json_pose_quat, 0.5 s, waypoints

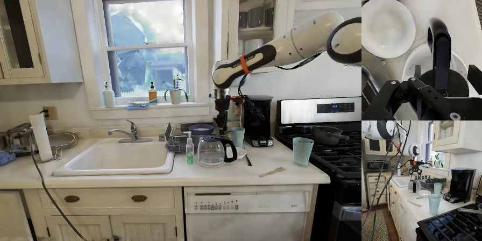R 704 68 180, -6 -1 -100, -59 80 3, 67. Camera 49 677 453, 85 -47 -23, -49 -87 -4
{"arm": {"position": [0.704, 0.068, 0.180], "rotation": [0.030, 0.313, -0.949, -0.005], "gripper": 0.067}}

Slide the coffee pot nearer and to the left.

{"arm": {"position": [0.682, 0.058, 0.144], "rotation": [0.034, 0.319, -0.947, 0.011], "gripper": 0.060}}
